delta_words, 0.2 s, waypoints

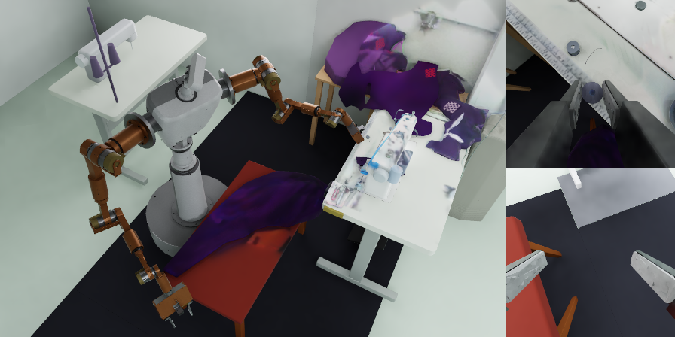R -321 1949 776, 32 85 -42, -79 -1 -62, 84. L 582 1719 1692, 53 84 15, 27 0 -96, 19. Base. Head 50 49. Camera 1763, 0 76 65, 100 0 0

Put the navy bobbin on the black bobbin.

R right 0 L right 12 up 1 away 24 ccw 2 close 4 B500500500 E499500
